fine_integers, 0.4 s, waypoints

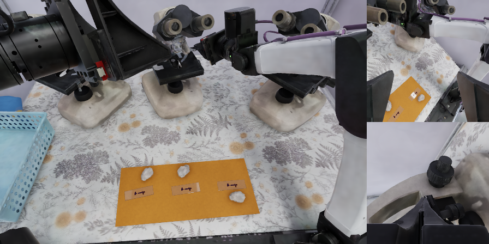R 548 -79 191, 90 27 -35, -26 -32 -91, 0. L 217 42 398, 59 -80 -10, -67 -56 49, 87. Camera -47 -2 571, 61 -2 -79, -5 -100 -1
54766,-7900,19056,-17842,10356,-9861,0,21677,4158,39769,17978,-3855,12460,8725

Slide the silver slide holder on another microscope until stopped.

54808,-7807,17863,-18593,10627,-9430,0,21680,4159,39797,17970,-3856,12469,8740
